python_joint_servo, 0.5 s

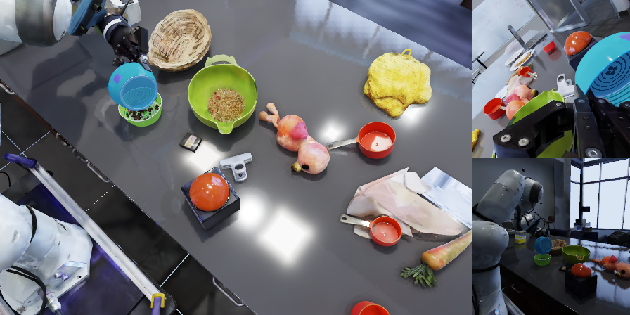R joints 6 39 36 -100 -55 51 19, 436 85 162, -25 -96 -14, -73 28 -63, 3. Camera 172 -426 723, 34 29 -89, 63 -77 -1
arm.servo_j([0.113, 0.681, 0.636, -1.742, -0.955, 0.895, 0.339])
arm.gripper.move(0.003)

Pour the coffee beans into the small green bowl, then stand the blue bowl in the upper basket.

arm.servo_j([0.170, 0.766, 0.608, -1.675, -0.976, 0.831, 0.334])
arm.gripper.move(0.000)
